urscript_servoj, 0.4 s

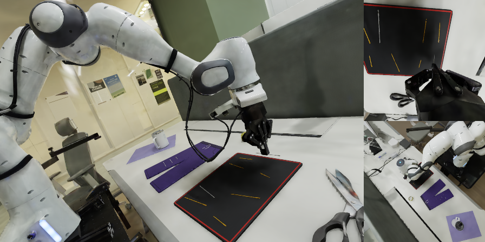R joints -14 47 -15 -95 18 138 50, 601 -311 61, -1 0 -100, 100 3 -1, 0. Camera 167 -677 353, 48 86 -20, 77 -52 -37
servoj([-0.2358, 0.8208, -0.2659, -1.6572, 0.3055, 2.4168, 0.8712])
rq_move(254)

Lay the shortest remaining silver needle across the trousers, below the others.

servoj([-0.2383, 0.8340, -0.2646, -1.6393, 0.3057, 2.4177, 0.8704])
rq_move(255)
